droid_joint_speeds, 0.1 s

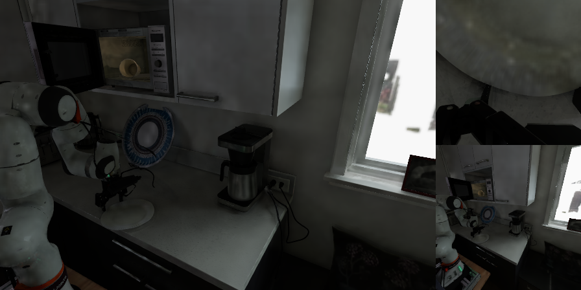R joints -41 5 63 -151 3 156 -65, 401 183 2, -1 10 -99, -99 11 2, 88. Camera -237 -726 712, 82 44 -37, 47 -88 0

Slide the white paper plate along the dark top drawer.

[-0.03, -0.20, -0.12, -0.11, 0.40, -0.04, -0.53, 0.00]
